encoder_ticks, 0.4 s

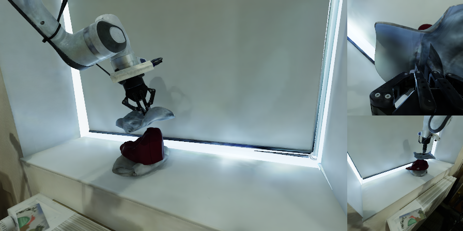R joints -10 16 -1 -113 -19 140 -29, 636 -161 211, 14 -26 -95, -49 82 -30, 11. Camera 57 -441 339, 94 28 -21, 28 -96 -5
1930,2225,2041,761,1828,3639,1717,11

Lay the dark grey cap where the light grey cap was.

1967,2209,2062,743,1813,3640,1749,0
